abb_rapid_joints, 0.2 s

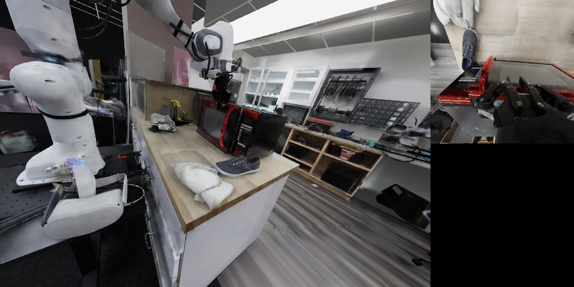R joints -10 -1 -4 -113 2 123 -14, -141 -584 259, -2 -18 -98, 100 -3 -1, 33. Camera -663 -128 317, 69 -62 -36, -60 -78 19
MoveAbsJ [-9.7,-0.5,-4.4,-113.0,1.9,123.3,-14.3], vmax, fine, tool0;
g_MoveTo 33.5;

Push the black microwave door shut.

MoveAbsJ [-9.6,5.9,-4.4,-105.5,3.7,121.5,-17.5], vmax, fine, tool0;
g_MoveTo 34.2;
